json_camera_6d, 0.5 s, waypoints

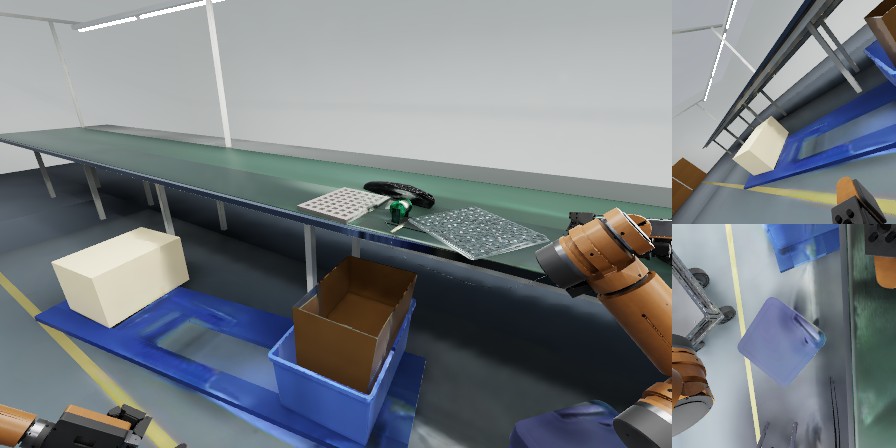R 620 113 745, -10 94 32, -98 -5 -17, 30, tips -94 -79 144, -90 -107 147, -66 -124 145, -36 -90 44, -19 -109 34. L -492 464 735, -27 0 96, 96 -5 27, 151, tips -94 46 167, -183 207 115, -159 232 111, -37 90 42, -18 109 35. Base. Camera 420, -1 -92 -40
{"right": {"position": [0.620, 0.113, 0.745], "rotation": [0.139, 0.330, -0.934, -0.985, -0.053, -0.166], "gripper": 0.030, "thumb": [-0.094, -0.079, 0.144], "index": [-0.090, -0.107, 0.147], "middle": [-0.066, -0.124, 0.145], "ring": [-0.036, -0.090, 0.044], "little": [-0.019, -0.109, 0.034]}, "left": {"position": [-0.492, 0.464, 0.735], "rotation": [-0.045, -0.999, -0.007, 0.963, -0.046, 0.267], "gripper": 0.151, "thumb": [-0.094, 0.046, 0.167], "index": [-0.183, 0.207, 0.115], "middle": [-0.159, 0.232, 0.111], "ring": [-0.037, 0.090, 0.042], "little": [-0.018, 0.109, 0.035]}, "base": [0.000, 0.000, 0.000]}

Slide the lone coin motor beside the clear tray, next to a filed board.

{"right": {"position": [0.615, 0.115, 0.751], "rotation": [0.139, 0.330, -0.934, -0.985, -0.053, -0.165], "gripper": 0.029, "thumb": [-0.094, -0.080, 0.143], "index": [-0.090, -0.107, 0.146], "middle": [-0.067, -0.124, 0.145], "ring": [-0.036, -0.090, 0.044], "little": [-0.019, -0.109, 0.034]}, "left": {"position": [-0.492, 0.463, 0.735], "rotation": [-0.045, -0.999, -0.008, 0.963, -0.046, 0.267], "gripper": 0.151, "thumb": [-0.094, 0.046, 0.167], "index": [-0.183, 0.207, 0.115], "middle": [-0.159, 0.231, 0.111], "ring": [-0.037, 0.091, 0.042], "little": [-0.018, 0.109, 0.035]}, "base": [0.000, 0.000, -0.001]}
